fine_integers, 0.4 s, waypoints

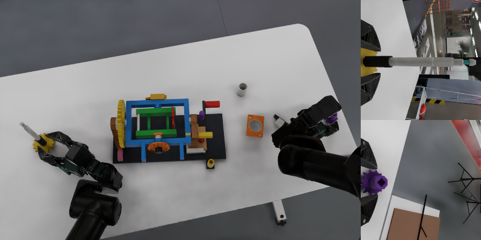R 492 -567 24, 29 -77 -57, -94 -35 0, 42. L 564 317 34, 62 76 -19, 78 -63 0, 36. Camera 149 -28 1099, 36 -7 -93, -18 -98 0
49173,-56712,2442,19650,-13580,10310,4190,56391,31672,3393,-18780,-8890,-15421,3647

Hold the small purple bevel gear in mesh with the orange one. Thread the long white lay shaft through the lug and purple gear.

49346,-57282,2003,19632,-13574,10295,4230,56825,32382,3287,-18753,-8968,-15395,3804
